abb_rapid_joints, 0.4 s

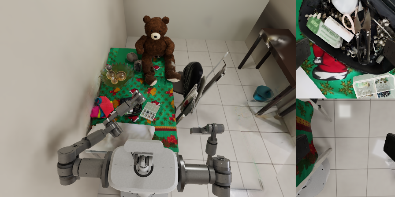R joints 120 -70 -83 -115 21 130 1, 399 -439 94, 27 -3 -96, 0 -100 3, 94. L joints -137 -111 133 -54 -6 103 -98, 624 157 88, 13 17 -98, 81 -59 0, 94. Camera -150 -16 1395, 57 2 -82, 5 -100 2
T_ROB_R: MoveAbsJ [119.7,-69.7,-82.7,-114.6,20.9,129.7,0.9], vmax, fine, tool0;
T_ROB_R: g_MoveTo 94.0;
T_ROB_L: MoveAbsJ [-136.6,-111.0,132.6,-53.8,-5.5,102.5,-98.3], vmax, fine, tool0;
T_ROB_L: g_MoveTo 94.0;

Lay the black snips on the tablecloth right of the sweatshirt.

T_ROB_L: MoveAbsJ [-139.0,-114.6,136.1,-46.1,-4.1,98.1,-108.7], vmax, fine, tool0;
